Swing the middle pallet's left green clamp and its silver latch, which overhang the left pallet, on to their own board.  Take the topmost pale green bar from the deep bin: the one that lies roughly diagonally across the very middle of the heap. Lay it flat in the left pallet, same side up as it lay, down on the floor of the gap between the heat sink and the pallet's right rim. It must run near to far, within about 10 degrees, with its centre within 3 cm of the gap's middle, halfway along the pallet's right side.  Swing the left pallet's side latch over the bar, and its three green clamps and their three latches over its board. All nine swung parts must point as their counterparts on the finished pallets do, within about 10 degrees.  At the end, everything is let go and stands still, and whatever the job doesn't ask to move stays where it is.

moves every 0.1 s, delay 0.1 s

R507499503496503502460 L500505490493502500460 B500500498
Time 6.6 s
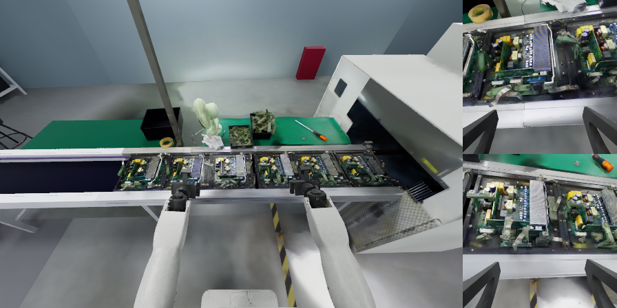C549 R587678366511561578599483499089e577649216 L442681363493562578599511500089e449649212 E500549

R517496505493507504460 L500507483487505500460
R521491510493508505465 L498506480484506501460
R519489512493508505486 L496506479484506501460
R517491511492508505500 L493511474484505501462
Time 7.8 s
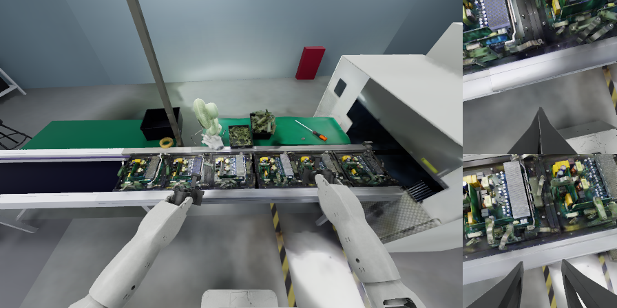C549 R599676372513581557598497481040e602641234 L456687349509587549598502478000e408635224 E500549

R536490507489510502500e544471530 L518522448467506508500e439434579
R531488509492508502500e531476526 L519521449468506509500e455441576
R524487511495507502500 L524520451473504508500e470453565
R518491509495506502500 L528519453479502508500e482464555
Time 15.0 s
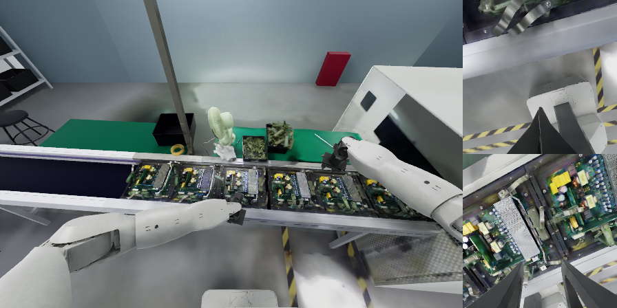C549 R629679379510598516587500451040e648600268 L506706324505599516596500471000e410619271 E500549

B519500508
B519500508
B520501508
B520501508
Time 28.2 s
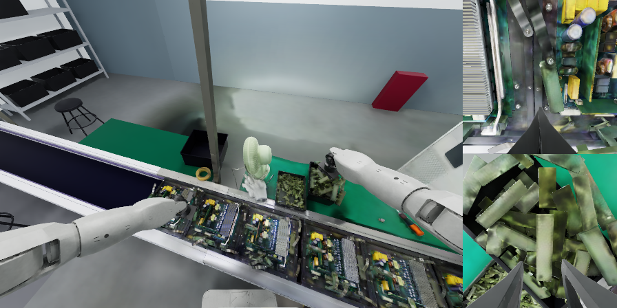C549 R636695380530594516546501411040e635601273 L444718331505599516596500471000e382602256 E500549

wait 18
R502505500
R503511499
R502512499
R501509499e490517494
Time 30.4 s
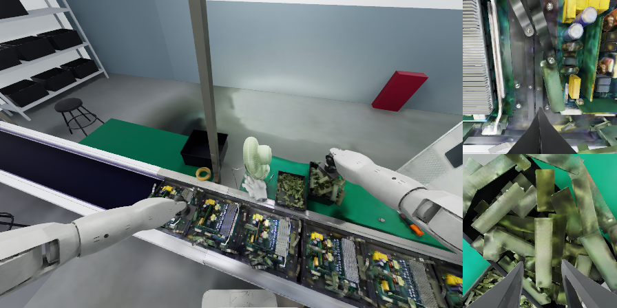C549 R638697380530594516545501410040e634602273 L444718331505599516596500471000e382602256 E500549

R501507500e489519493
R499511497
R499514494
R499509497
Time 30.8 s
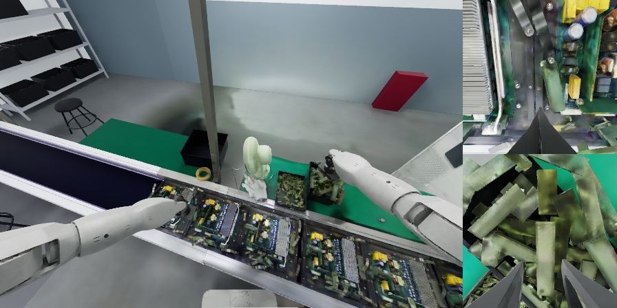C549 R639700380530594516545501410040e630607272 L444718331505599516596500471000e382602256 E500549

R500504501e492510496
R501503501e491512496
R498506497
R498507495
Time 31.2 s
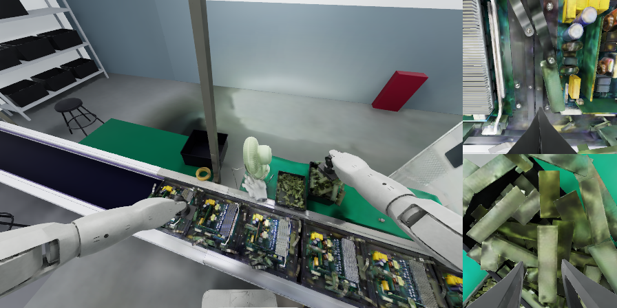C549 R639702381530594517544502410040e627610272 L444718331505599516596500471000e382602256 E500549

R500502498
hold
R500497501
R500497501
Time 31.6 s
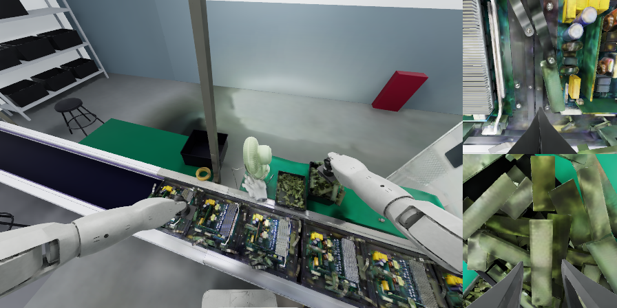C549 R639704380530594515545500411040e627611271 L444718331505599516596500471000e382602256 E500549

R501497501
R501498501
R500498501
R500498501
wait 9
R500498500
R500498500
hold
hold
hold
hold
R500500499500499500495
R499502500500499500495
R500502499500499500495
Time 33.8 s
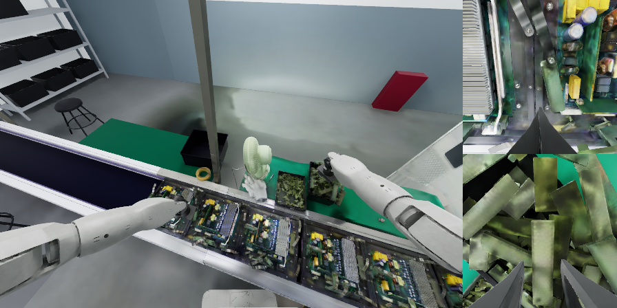C549 R639704380530594516546500411037e627611272 L444718331505599516596500471000e382602256 E500549

R500501499500500500495
R500500499500500500495
R500500500500500500495
R500499500500500500495
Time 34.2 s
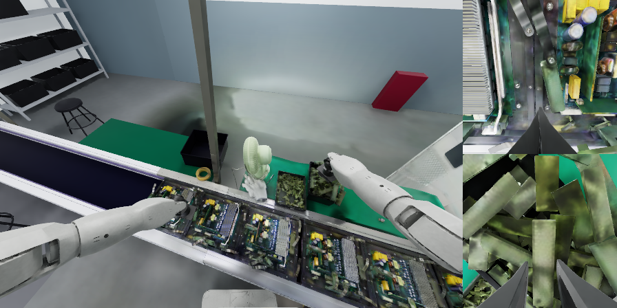C549 R639704380530594516546501411028e626611272 L444718331505599516596500471000e382602256 E500549

R500499499500500500495
R500499499500500500495
R501499500500500500495
R500498500500500500495
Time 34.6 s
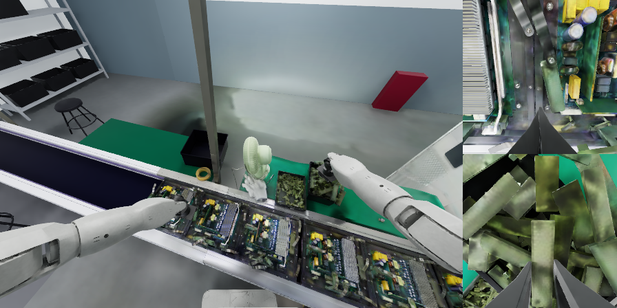C549 R639704380530594516546501411023e626611272 L444718331505599516596500471000e382602256 E500549

R500498500500500500495
R500499500500500500495
R500497500500500500509
R500495500
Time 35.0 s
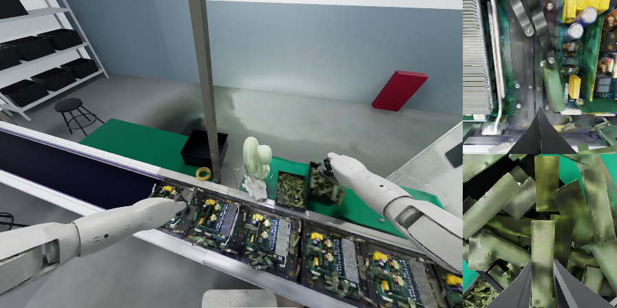C549 R639704380530594516546501411022e626611272 L444718331505599516596500471000e382602256 E500549

R500493500e499504496
R500493500e499504495
R500495497
R499494496
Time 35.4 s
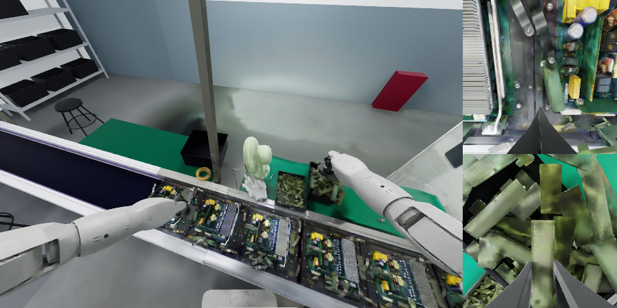C549 R638702381529594517546501411022e626612271 L444718331505599516596500471000e382602256 E500549

R501491500
R506488505
R505491505
R502496502
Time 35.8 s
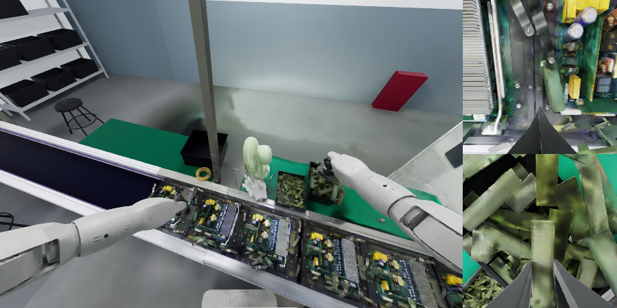C549 R637702379530594516547500412022e629610271 L444718331505599516596500471000e382602256 E500549

R501498500
R500498500
hold
R501498500
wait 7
R490479495500497500505
R481460491500493500500
R475454490500492500500e531446497
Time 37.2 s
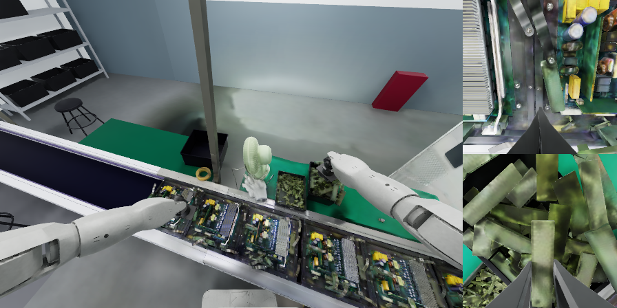C549 R634701377529595515549499413022e632606271 L444718331505599516596500471000e382602256 E500549

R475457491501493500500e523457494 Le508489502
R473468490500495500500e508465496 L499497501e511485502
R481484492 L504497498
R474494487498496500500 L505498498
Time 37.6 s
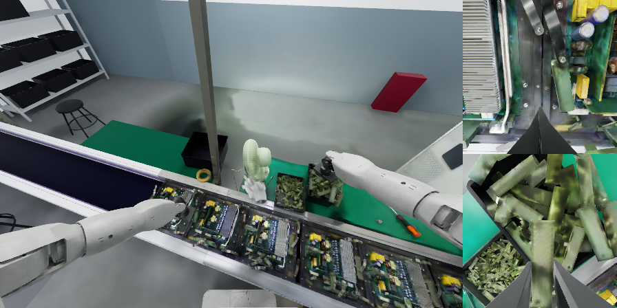C549 R630693374527594519555501416020e643598269 L445723333504599516595501470000e386604258 E500549

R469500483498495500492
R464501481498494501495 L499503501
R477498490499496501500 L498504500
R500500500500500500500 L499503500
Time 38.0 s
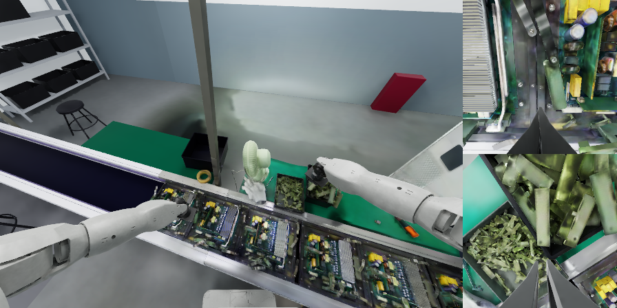C549 R613699368524595521562501421010e640601267 L443727331505599516595500470000e384608257 E500549

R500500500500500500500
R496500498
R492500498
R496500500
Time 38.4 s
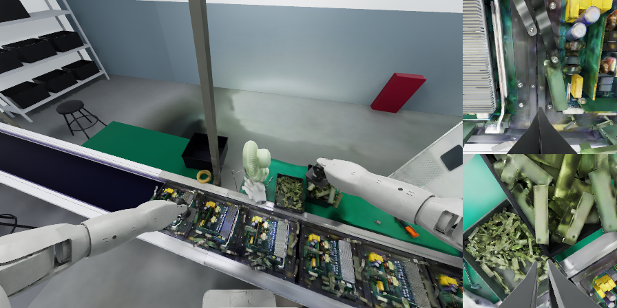C549 R614699367525595521562501421011e641601267 L443728331505599516595500470000e384608257 E500549

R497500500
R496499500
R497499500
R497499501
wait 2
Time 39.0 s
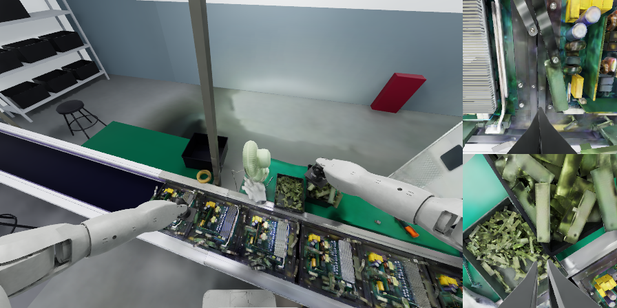C549 R613699367524595521562501421011e640601267 L443728332505599516595500470000e384608257 E500549

hold
R501498500
R501498500
R508504505500500496530
R515510511499500492530 L500498500
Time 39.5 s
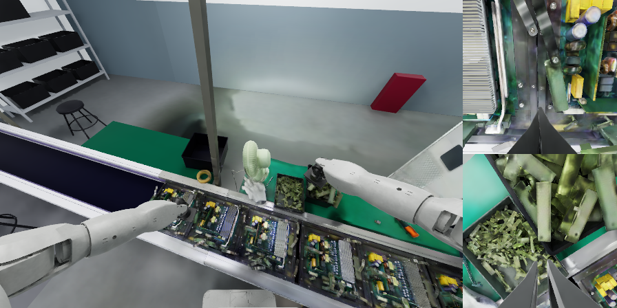C549 R613699367525595521562501422017e640601268 L443728332505599516595500470000e384608257 E500549

R509508509499500494517
R503504511500499495500
R505505512501499495500
R508506512501500494500
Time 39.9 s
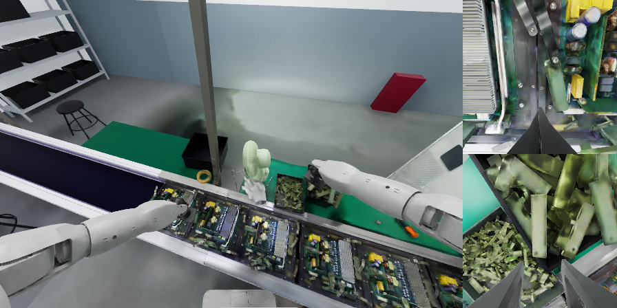C549 R617704370533592519562494422039e636602271 L443728332505599516595500470000e384608257 E500549

R504505505500500496500
R501506502499500497500
R502506502500500497500
R502507502500500497500
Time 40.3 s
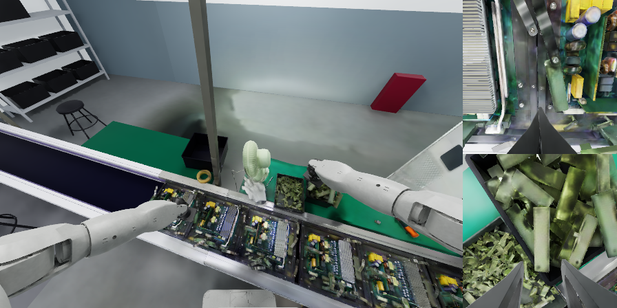C549 R620707373539590520562490422039e632604274 L443728332505599516595500470000e384608257 E500549

R501506502500500497500
R501506502500500497500
R501506501499500497500
R501505500
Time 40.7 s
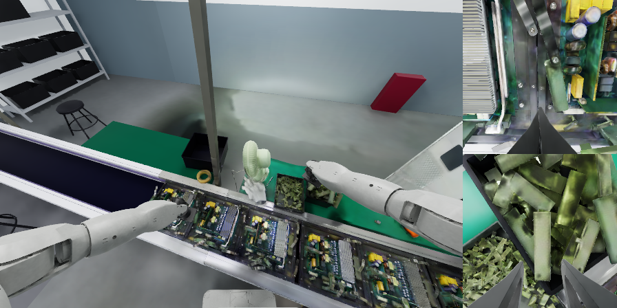C549 R620709374542589520561488422039e629605276 L443728332505599516595500470000e384608257 E500549

R500503500
hold
hold
hold
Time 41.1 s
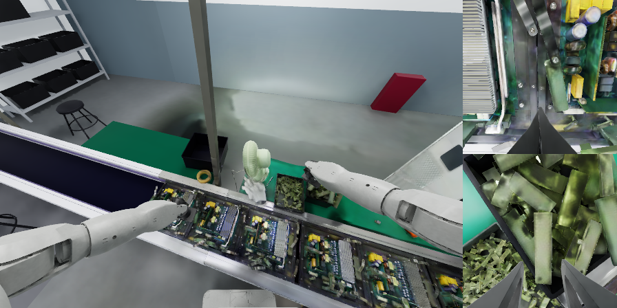C549 R621710374543588519561487422039e627606277 L443728332505599516595500470000e384608257 E500549

hold
R500502499497500499500
R501505499494500498500
R499504501493500499500
R497497509495500499500
R498497510498500500495
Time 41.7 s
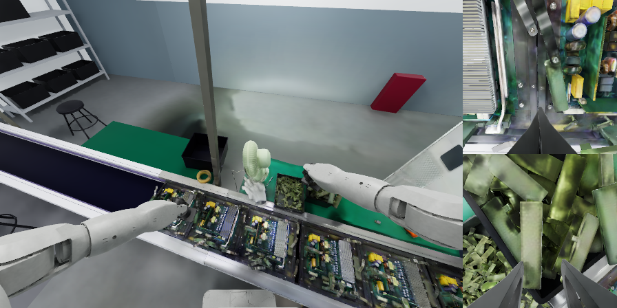C549 R622715371545588511561479423039e624605280 L443728332505599516595500470000e384608257 E500549

R500501505499501500495
R501504500
R501506498
R501506499
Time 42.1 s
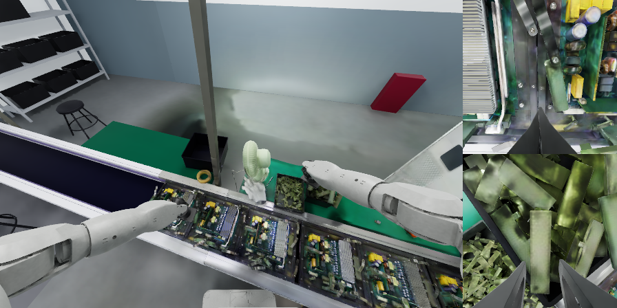C549 R622715373546588510560478423035e621606282 L443728332505599516595500470000e384608257 E500549

R501505500e495512493
R501504500e495514491
R501508494
R501509493
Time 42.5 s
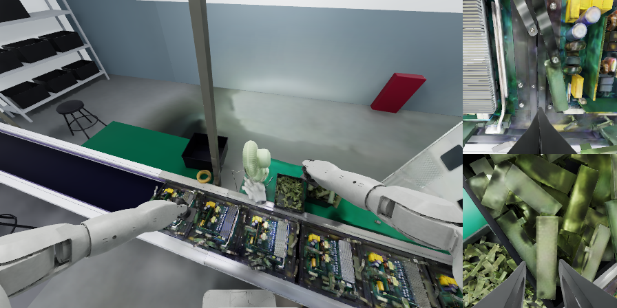C549 R622716375545589511560479423035e619609281 L443728332505599516595500470000e384608257 E500549

R500504497
Re498503497
Re499502497
hold
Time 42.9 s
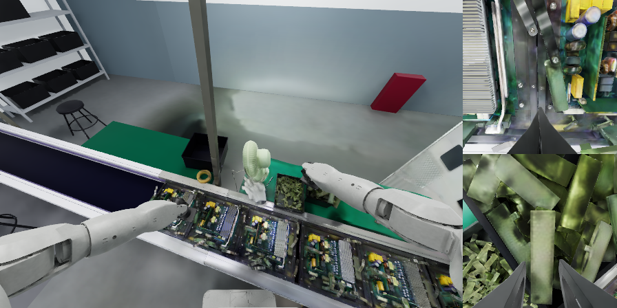C549 R623718374545588511560478423035e619611280 L443728332505599516595500470000e384608257 E500549

hold
hold
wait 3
R500499500500500500495
R500499500500500500495
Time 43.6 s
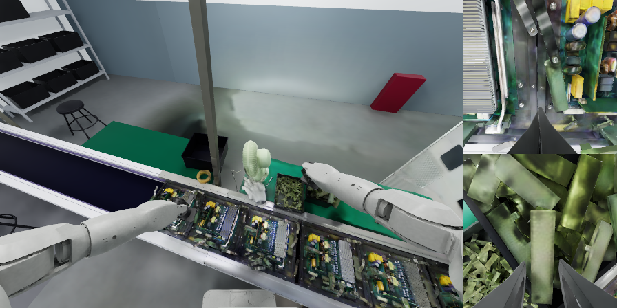C549 R623718373545589510560478423034e618611279 L443728332505599516595500470000e384608257 E500549

R500499500500500500490
R500499499500500500490
R501498499500500499490
R501498499500500499490
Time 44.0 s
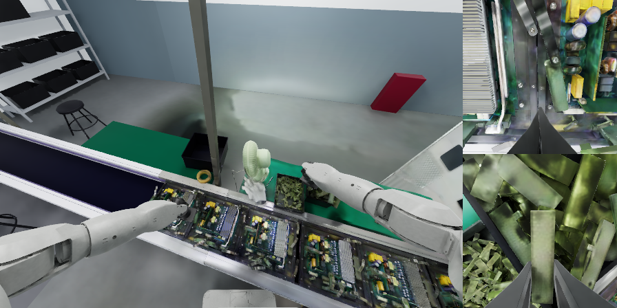C549 R622719374545589511560479423023e618611280 L443728332505599516595500470000e384608257 E500549

R500498500500500500495
R501498500500500500495
R500497500500500500495
R499497501500500500505
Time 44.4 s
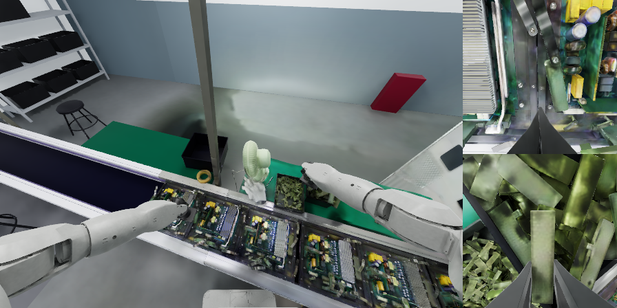C549 R622719374545589510561478423022e618611280 L443728332505599516595500470000e384608257 E500549

R500495501
R499493501
R499492500
R501489503
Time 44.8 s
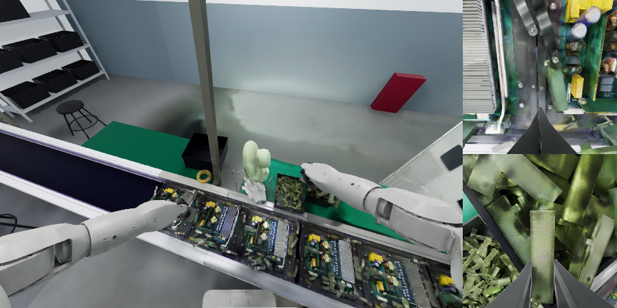C549 R621719372545589509561477424022e619610280 L443728332505599516595500470000e384608257 E500549

R503490505
R502492505
R501495503
R501497501
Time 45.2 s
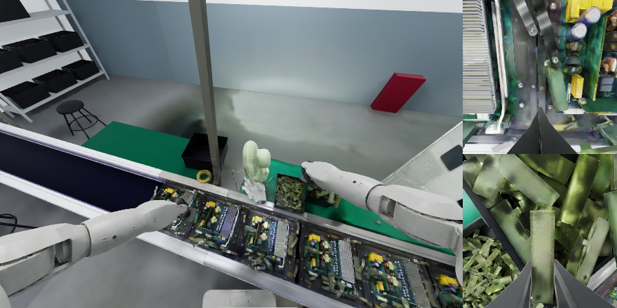C549 R621717373545589510561478424022e620607281 L443728332505599516595500470000e384608257 E500549

R501497501
R501497501
R501497501
R501497501
R500498501
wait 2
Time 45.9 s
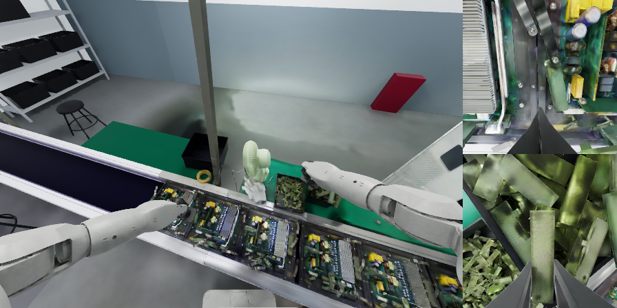C549 R621716373545589510561478424022e621607281 L443728332505599516595500470000e384608257 E500549

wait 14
R499488500501497503500
R498478500502495506500
R489465494504492510500e540488473
R482458487505491511500e544489465
R473472479504491511500
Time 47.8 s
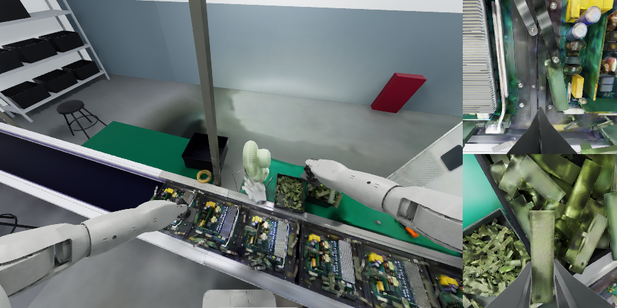C549 R616707374535592518568488428022e630604276 L443728332505599516595500470000e384608257 E500549

R471492472501492509500
R470501473500493508500
R477499484501495505500e506508484
R478499487500496502500e500512487
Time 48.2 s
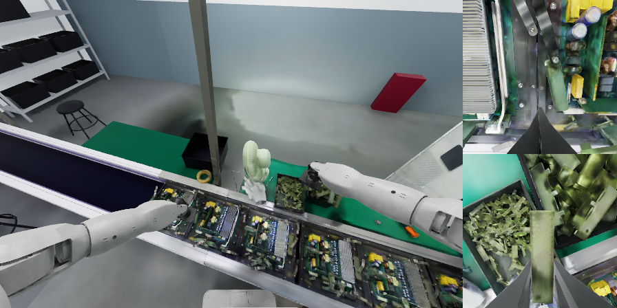C549 R605702365521595524576499435022e639602267 L443728332505599516595500470000e384608257 E500549

R475505482499497501500
R467508476498495500500
R475505483499496500500
R475504486499497501500
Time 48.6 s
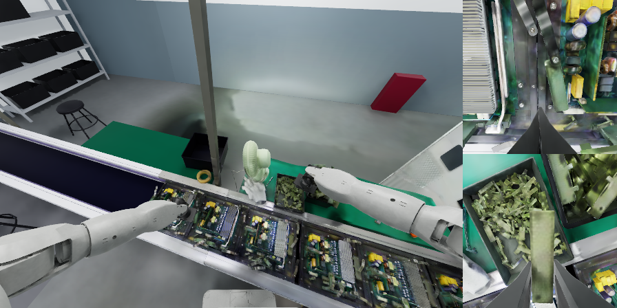C549 R595703360519595524579500439022e639605265 L443728332505599516595500470000e384608257 E500549

R473504485499497501500
R467504484500496500500
R475500491500497500500
R474499493500497501500
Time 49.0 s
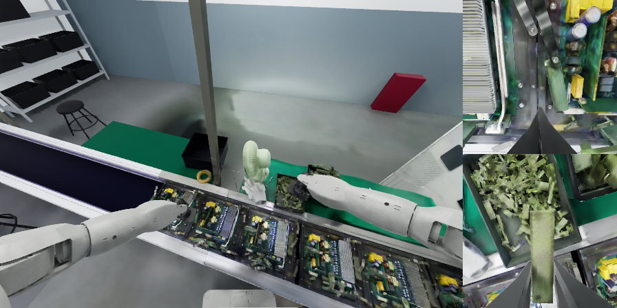C549 R586707352518596523582499442022e638605266 L443728332505599516595500470000e384608257 E500549

R472501490500496501500
R468504486500496501500
R475503489500497500500
R474503489500496500500
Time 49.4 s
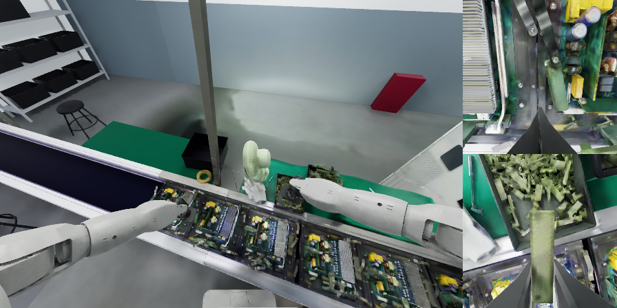C549 R574709347516596524584499446022e635606269 L443728332505599516595500470000e384608257 E500549

R471504489500496501500
R467505487500496501500
R474504489500497501500
R473505488500496500500
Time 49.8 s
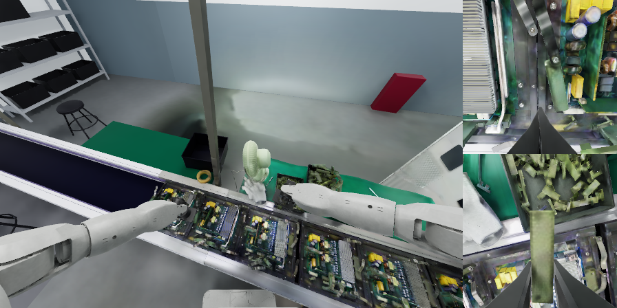C549 R565711343515596524586499449022e632607271 L443728332505599516595500470000e384608257 E500549

R472507487500497500500
R467508485499496501500
R474504490499497501500
R473504490500497501500
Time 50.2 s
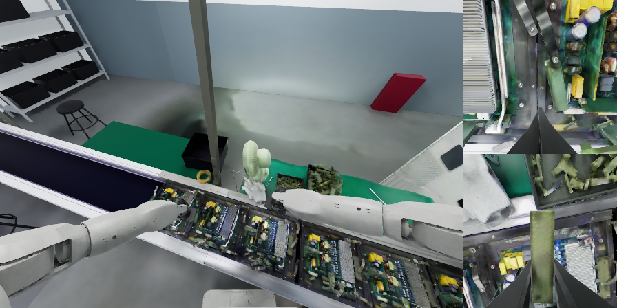C549 R555715337514596524588499453022e628609274 L443728332505599516595500470000e384608257 E500549

R471506489500496500500
R466509486500495500500
R473505490500496501500
R472504491500497501500
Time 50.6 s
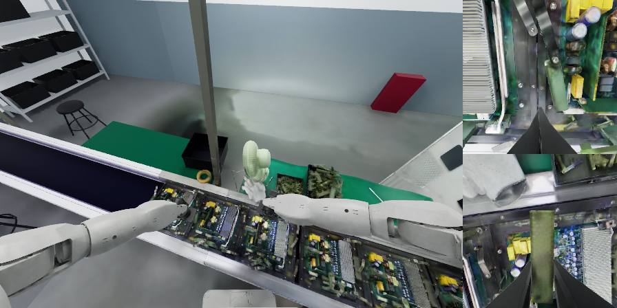C549 R545719332512596524591499458022e622611277 L443728332505599516595500470000e384608257 E500549

R471507490500497501500
R466509489499496501500
R473506491499497500500
R471507489499496500500
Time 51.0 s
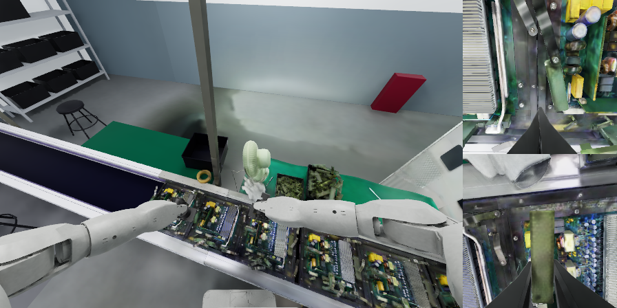C549 R533722328510597524592500461022e614614280 L443728332505599516595500470000e384608257 E500549

R469508491500496500500
R465509493500496501500
R473505494
R471506494499497501500
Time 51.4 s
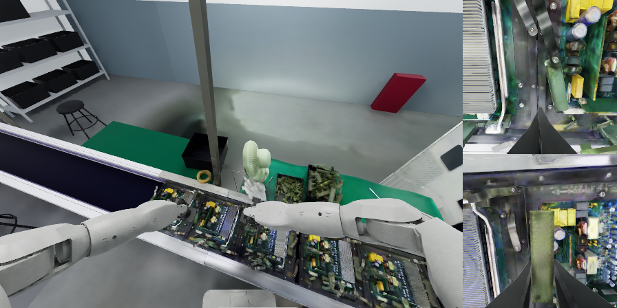C549 R524725325510597524594499465022e607617282 L443728332505599516595500470000e384608257 E500549

R467507496499496500500
R467508499500496500500
R469504498500496501500
R482509497
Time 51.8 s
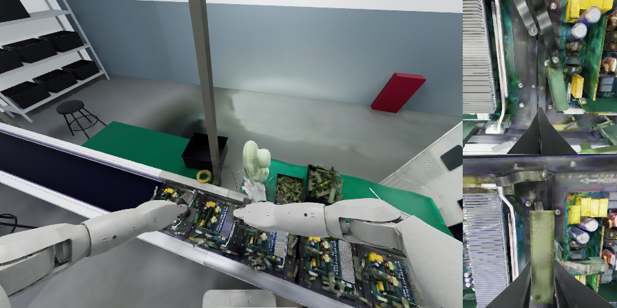C549 R513728325508597524595500468022e598620283 L443728332505599516595500470000e384608257 E500549

R494515497
R502516499e496522477
R501513498e498524473
R500511493e498519477
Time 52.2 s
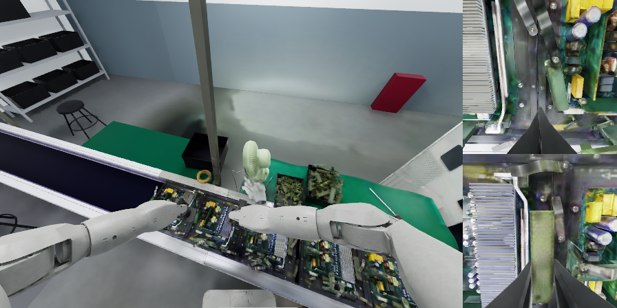C549 R509732326508597525596500470022e593624281 L443728332505599516595500470000e384608257 E500549

R501512490
R502510493
R501506500
R499505501e496512484
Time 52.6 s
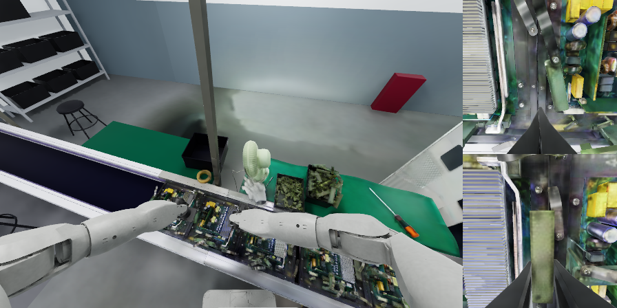C549 R511737324508597523595499469022e592630274 L443728332505599516595500470000e384608257 E500549

R497505500e495514482
R498508492
R499507489
R499501495
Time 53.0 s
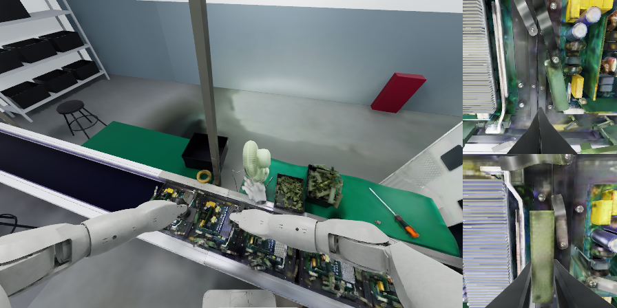C549 R510738325508597524595500469022e592633271 L443728332505599516595500470000e384608257 E500549

R498498499
R498498501
R499498501
R499498500
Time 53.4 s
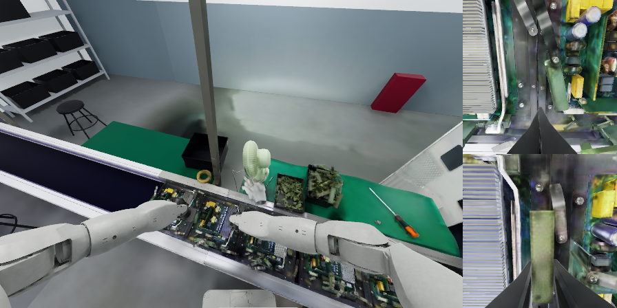C549 R510739323508597523595500470022e591633270 L443728332505599516595500470000e384608257 E500549

R500498500
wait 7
R498500499
R495500499
R496504499
R496508498
R498508498
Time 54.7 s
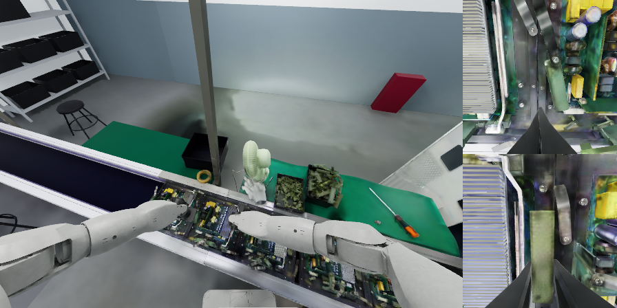C549 R509740324508597524595500470022e590634270 L443728332505599516595500470000e384608257 E500549

R498508497e494506492
R497506497e494506492
R496507495
R496505497
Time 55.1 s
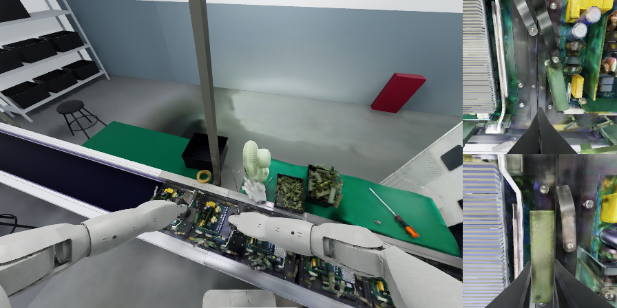C549 R509743324508597524595499470022e588635269 L443728332505599516595500470000e384608257 E500549

R497504498
R498505498
R499505498
R499506497
